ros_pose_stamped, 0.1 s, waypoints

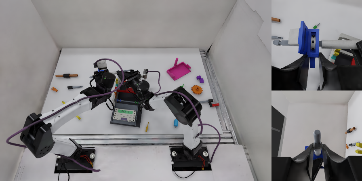R 403 69 210, 83 54 12, 12 4 -99, 16. L 365 157 211, 91 22 -36, 24 -97 2, 20. Camera -170 -14 946, 53 -1 -85, -1 -100 0
right_pose: {position: {x: 0.4034, y: 0.0687, z: 0.2104}, orientation: {x: -0.587, y: 0.309, z: -0.368, w: 0.651}}
right_gripper: {position: 0.0159}
left_pose: {position: {x: 0.3646, y: 0.1565, z: 0.2113}, orientation: {x: -0.818, y: -0.104, z: -0.562, w: 0.062}}
left_gripper: {position: 0.0199}

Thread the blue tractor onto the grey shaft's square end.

right_pose: {position: {x: 0.4034, y: 0.0687, z: 0.2104}, orientation: {x: -0.588, y: 0.306, z: -0.366, w: 0.653}}
right_gripper: {position: 0.0000}
left_pose: {position: {x: 0.3661, y: 0.1492, z: 0.2076}, orientation: {x: -0.817, y: -0.108, z: -0.562, w: 0.073}}
left_gripper: {position: 0.0000}
